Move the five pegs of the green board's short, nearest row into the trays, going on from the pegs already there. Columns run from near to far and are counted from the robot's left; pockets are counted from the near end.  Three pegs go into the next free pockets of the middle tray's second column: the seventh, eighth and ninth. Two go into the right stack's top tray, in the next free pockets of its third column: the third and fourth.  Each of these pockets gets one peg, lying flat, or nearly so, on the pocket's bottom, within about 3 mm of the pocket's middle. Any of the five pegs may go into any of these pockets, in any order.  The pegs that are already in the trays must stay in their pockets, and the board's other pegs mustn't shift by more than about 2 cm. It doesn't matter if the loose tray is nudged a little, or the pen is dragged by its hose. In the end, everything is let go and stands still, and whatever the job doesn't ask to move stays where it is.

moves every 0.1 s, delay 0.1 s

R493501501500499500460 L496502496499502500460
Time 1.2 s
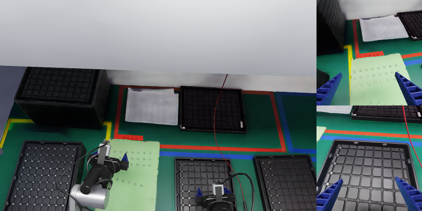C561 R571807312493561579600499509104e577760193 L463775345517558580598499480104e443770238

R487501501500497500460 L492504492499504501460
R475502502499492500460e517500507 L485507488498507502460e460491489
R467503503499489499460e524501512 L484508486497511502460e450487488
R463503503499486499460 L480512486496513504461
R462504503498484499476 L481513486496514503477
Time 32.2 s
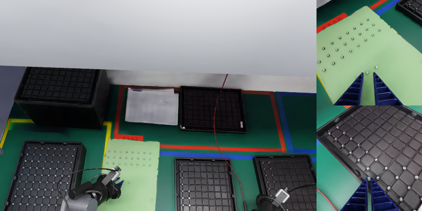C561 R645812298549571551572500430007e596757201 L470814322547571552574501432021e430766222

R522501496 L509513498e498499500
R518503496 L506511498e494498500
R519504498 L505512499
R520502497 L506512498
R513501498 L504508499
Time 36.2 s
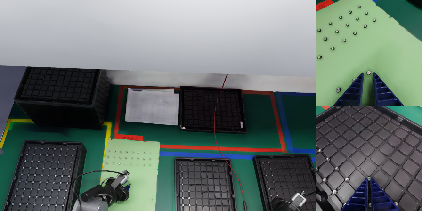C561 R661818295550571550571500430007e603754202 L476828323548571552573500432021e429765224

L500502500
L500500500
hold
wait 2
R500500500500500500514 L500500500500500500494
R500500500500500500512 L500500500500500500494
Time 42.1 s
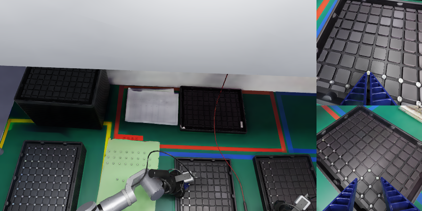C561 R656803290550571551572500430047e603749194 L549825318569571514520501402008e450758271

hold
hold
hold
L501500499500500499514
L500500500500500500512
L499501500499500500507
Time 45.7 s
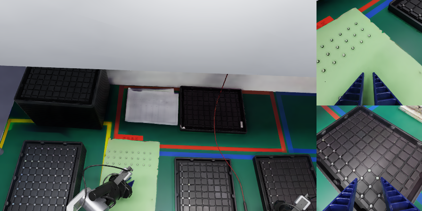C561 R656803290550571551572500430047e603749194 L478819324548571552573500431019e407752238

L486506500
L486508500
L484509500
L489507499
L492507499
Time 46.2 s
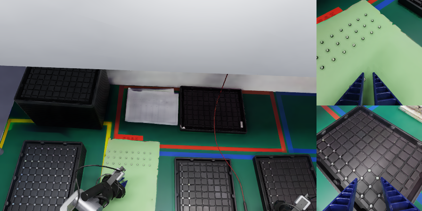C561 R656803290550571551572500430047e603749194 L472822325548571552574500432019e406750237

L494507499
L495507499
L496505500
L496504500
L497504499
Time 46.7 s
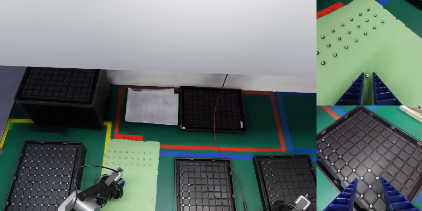C561 R656803290550571551572500430047e603749194 L470825325548571552574500432019e405749237

L498506499
L499506499
L500504499
hold
hold
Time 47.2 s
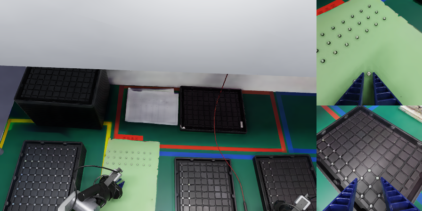C561 R656803290550571551572500430047e603749194 L469827325547571552574501432019e405750237

hold
L501502499
L500504500
L500505500
L500504500
L500502500500500500494
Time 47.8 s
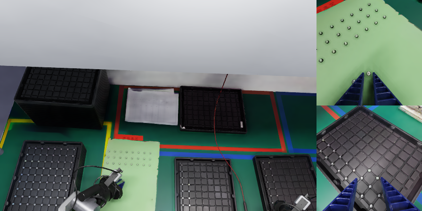C561 R656803290550571551572500430047e603749194 L469828325548571552574500432019e405750237

L500501500500500500494
L501501500500500500491
L501501500500500500494
hold
hold
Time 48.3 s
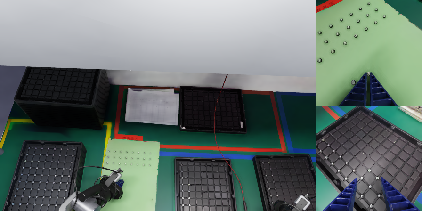C561 R656803290550571551572500430047e603749194 L469828325548571552574500432008e406750238

hold
L503495500500501500495
L507489500500502500495
L518483501500504500495
L527481502501506500495
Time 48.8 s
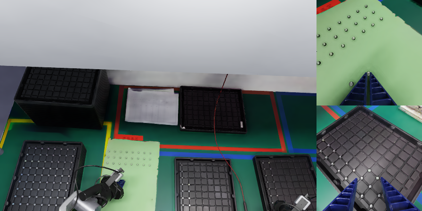C561 R656803290550571551572500430047e603749194 L472825325549572550572500430007e406750239

L534483502501507499495
L536487501500508499508
L535488501500508499500
L535489501500509499500
L536491501500510500500
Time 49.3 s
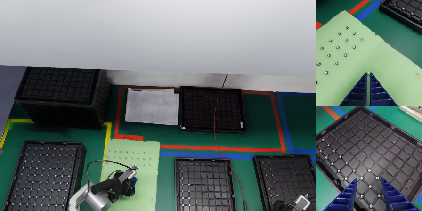C561 R656803290550571551572500430047e603749194 L490819325556571543561500420008e411752247

L535493502501509500500
L536494501500509500500
L535496500500510500500
L535495502500510500500
L534498501500509500500
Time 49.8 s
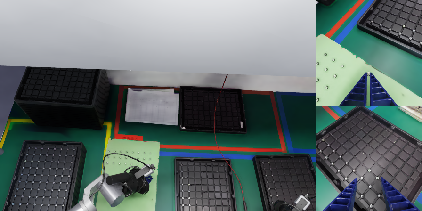C561 R656803290550571551572500430047e603749194 L508816325563571532546500411008e419755258

L536497501500510500500e524505519
L534499500500509500500
L535499502500508500500
L535501501500508500500
L534500502500508500500
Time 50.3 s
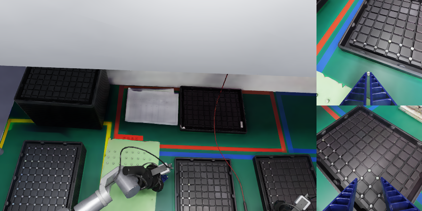C561 R656803290550571551572500430047e603749194 L527815326567571522530501405008e432756268

L533504501499507500500
L533505502500506500500
L530505501500505500500
L518503501500503500500
L513505501
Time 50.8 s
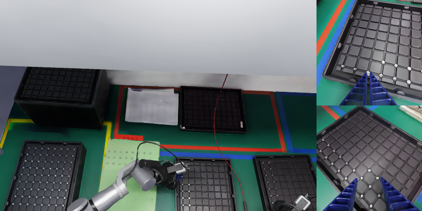C561 R656803290550571551572500430047e603749194 L542817326569570515520500402008e445755275

L514506501
L515505500
L509504501
L507505500
L506505500
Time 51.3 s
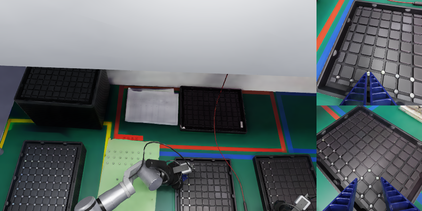C561 R656803290550571551572500430047e603749194 L548820326569571515520500402008e451755276

L505505500
L504504501e503495506
L504503500e501494507
L500504501
L499505500
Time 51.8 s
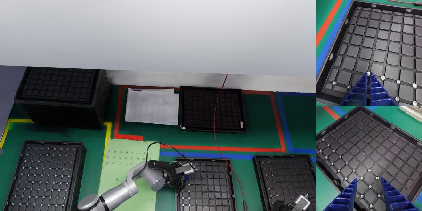C561 R656803290550571551572500430047e603749194 L550822326569570514520500402008e453754277

L500505500
L502503499
hold
hold
hold
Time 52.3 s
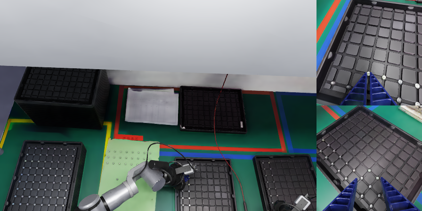C561 R656803290550571551572500430047e603749194 L550823326569571515520501402008e453754277

L500501500
L500503500
L500504500
L500503499
L499502499
Le499496504
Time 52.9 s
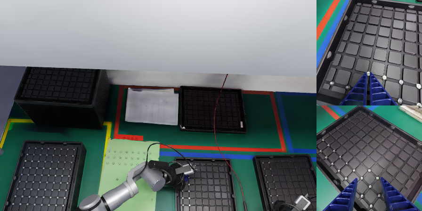C561 R656803290550571551572500430047e603749194 L550824326569571515520500402008e453754277

Le499496504
L498500502
hold
hold
hold
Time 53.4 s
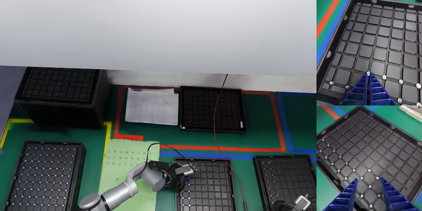C561 R656803290550571551572500430047e603749194 L550824326569571514520500402008e453754278

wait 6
L500501500
hold
hold
L501500500500501500514
L501500500500501500512
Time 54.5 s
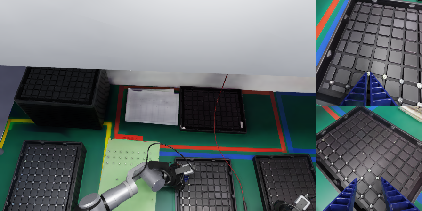C561 R656803290550571551572500430047e603749194 L550825326569571514520500402012e453754278

L501500500500500500507
hold
hold
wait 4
L495495500
L491490500500499500500
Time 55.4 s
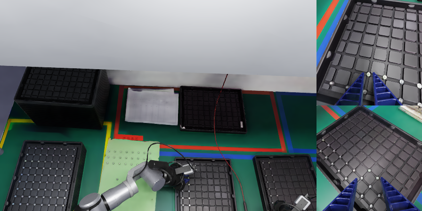C561 R656803290550571551572500430047e603749194 L550824326570571514519500402019e451753278

L480487502500496500500
L472485500500495500500
L467488500500494500500
L467490500501493500500
L466492500501493500500
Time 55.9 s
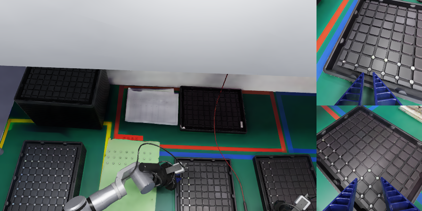C561 R656803290550571551572500430047e603749194 L536818327567571521529500404019e438754274

L466493500500493500500
L465495500500491500500
L465496500500491500500
L465497499500492500500
L464498501500491500500
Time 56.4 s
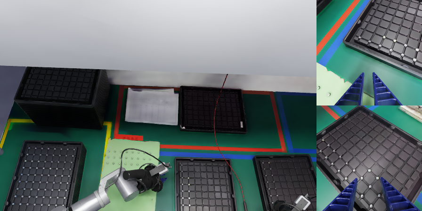C561 R656803290550571551572500430047e603749194 L518816327563571531543500410019e424753265

L465499500500491500500
L465499500500491500500
L465499500500491499500
L465500500501491500500e484499476
L464502500501491500500e485498476
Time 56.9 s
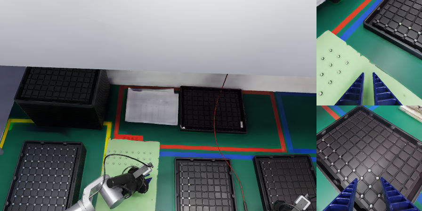C561 R656803290550571551572500430047e603749194 L499815327558571541558501418019e413751255

L464503500500492500500
L463503501500492501500
L465503501500492500500
L464505500500493500500
L464506500500493500500
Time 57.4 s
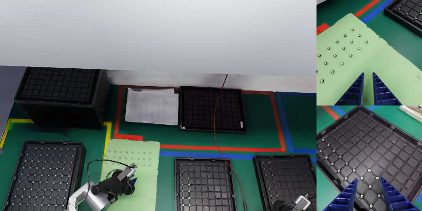C561 R656803290550571551572500430047e603749194 L481817327552570549569500427019e406748246

L465508500500494500500
L469509500499496500500
L473508501500497501500
L484505501e498499494
L488506499
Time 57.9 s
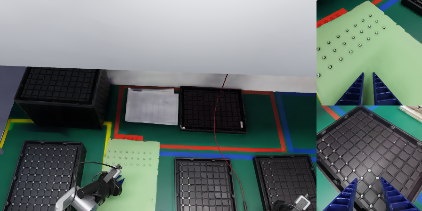C561 R656803290550571551572500430047e603749194 L468821327548571552573501432019e401744241

L488506500
L486507500
L490506500
L493505501
L494505501
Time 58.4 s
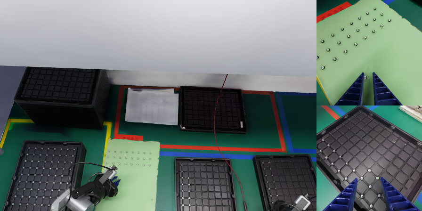C561 R656803290550571551572500430047e603749194 L464824327548570552573500432019e400743241

L495505500
L495504500
L496504501
L496505501
L498505501
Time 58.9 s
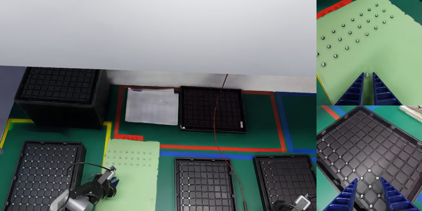C561 R656803290550571551572500430047e603749194 L462826327548570552573500432019e400742241

L499503501
hold
hold
hold
L500501500
L499503499
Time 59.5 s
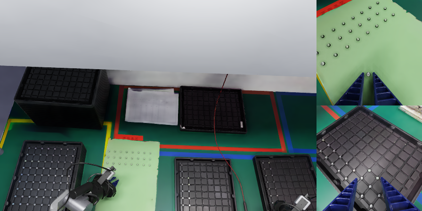C561 R656803290550571551572500430047e603749194 L462827327548570552573500432019e400743242

L499504499
L499504500
L500502500500500500494
L500501500500500500494
L500501500500500500491
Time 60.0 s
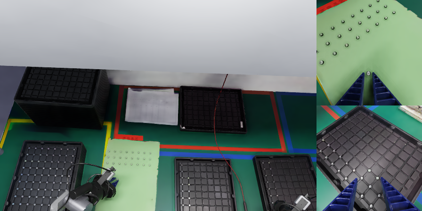C561 R656803290550571551572500430047e603749194 L461828327548570552573500432014e400743242

L500501500500500500494
hold
hold
hold
L504495500500501500495
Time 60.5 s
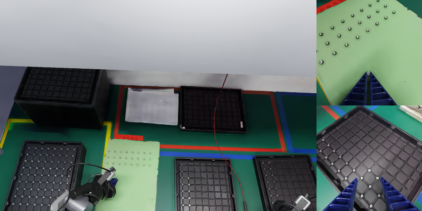C561 R656803290550571551572500430047e603749194 L461828327548570552573500432008e400743242

L508489501500501500495
L519484503500503500495
L528483503500505500508
L534483505501507499500
L534486505501507499500
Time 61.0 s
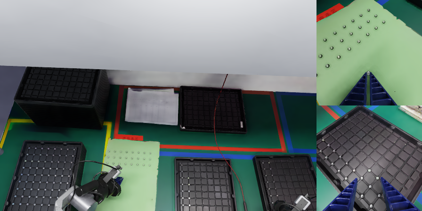C561 R656803290550571551572500430047e603749194 L472822328551571549569500427008e402744245

L534489503500507500500
L535491503500508500500
L536491504500509500500
L534493503500508500500
L534494504500508500500
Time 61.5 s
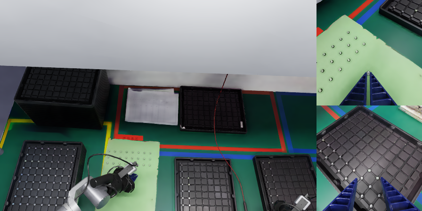C561 R656803290550571551572500430047e603749194 L490817329558571541557500418008e408748255

L534496503500509500500
L533496504500509500500
L533498503500509500500
L534498504500509500500e524507519
L533498504500508500500e525506518
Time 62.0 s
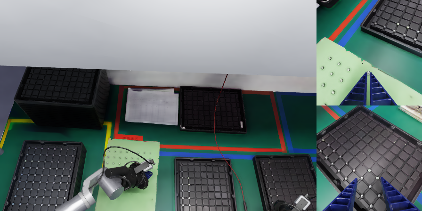C561 R656803290550571551572500430047e603749194 L508816330564571530542500409008e418750265

L533498505500508500500
L534500504500508501500
L534500504500508501500
L533501503500507500500
L533503505500506500500
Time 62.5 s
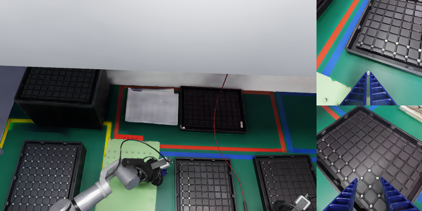C561 R656803290550571551572500430047e603749194 L527815332568570521529500404008e433751275

L533504504500507500500
L532505504500505501500
L527507504500503501500
L524506503500503500500
L511504503
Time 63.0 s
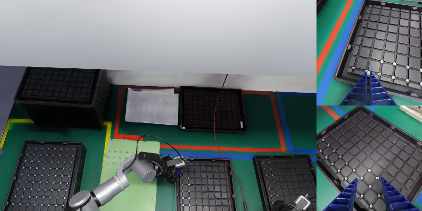C561 R656803290550571551572500430047e603749194 L543818333570570514520500402008e447751280

L509504502
L510506502
L512505501
L507504501
L505504501
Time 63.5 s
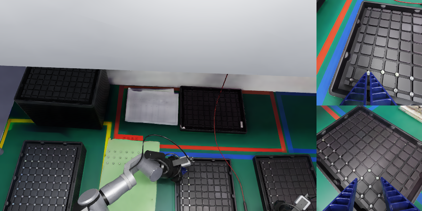C561 R656803290550571551572500430047e603749194 L548820334570570514520500402008e454750281

L504505501
L503505501
L503505501
L502503501
L501503500
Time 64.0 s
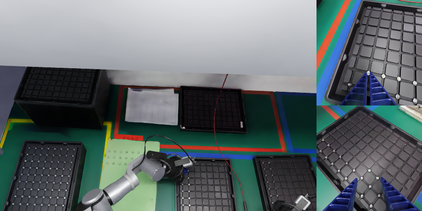C561 R656803290550571551572500430047e603749194 L550822334569571514520500402008e457750281

L501504500e501495504
L501505500e501495505
L497503502
L497501502
L498500501
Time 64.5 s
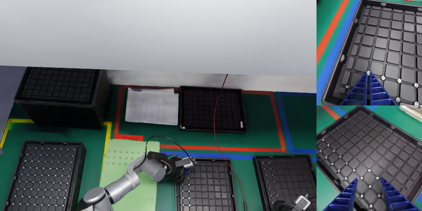C561 R656803290550571551572500430047e603749194 L551823334570570514519500402008e458749282

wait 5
L500502500
L500503500
L500503500
L501503500
L501502500
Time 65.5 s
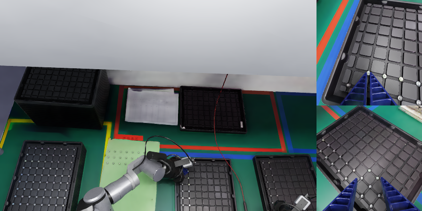C561 R656803290550571551572500430047e603749194 L550824334569571514519500402008e458749282

hold
L502499500
L502499500
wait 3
L500500500500500500514
L500500500500500500512
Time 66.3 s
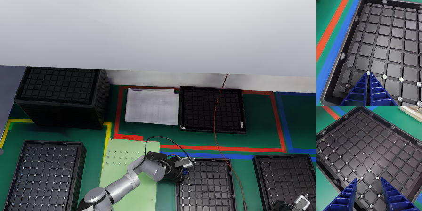C561 R656803290550571551572500430047e603749194 L550825334569571514520500402012e458749282

L500500500500500500507
hold
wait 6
L500494500
L499489500
L494481499501500500528
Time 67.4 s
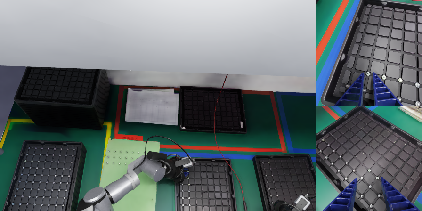C561 R656803290550571551572500430047e603749194 L550822334570570514520500402019e456749283

L490476497500501500528
L487475495500501500516
L485476496
L488483497
L492489498
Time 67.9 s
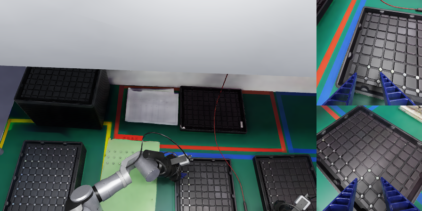C561 R656803290550571551572500430047e603749194 L544811333570570514520500402046e446747284

L495495498
L497499499
hold
L498501500
L498501500
hold
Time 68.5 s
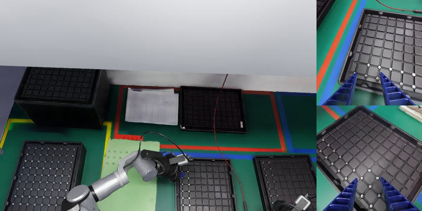C561 R656803290550571551572500430047e603749194 L543809333570570514520500402046e444746284

hold
hold
hold
hold
hold
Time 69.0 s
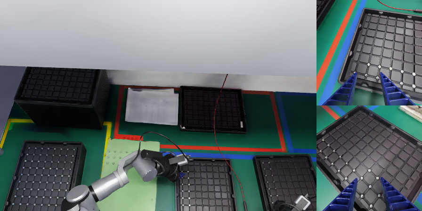C561 R656803290550571551572500430047e603749194 L543809333570570514520500402046e444746284

hold
hold
hold
hold
hold
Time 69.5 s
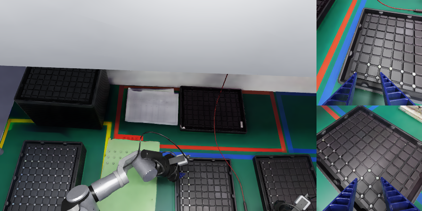C561 R656803290550571551572500430047e603749194 L543809333570570514520500402046e444746284

hold
hold
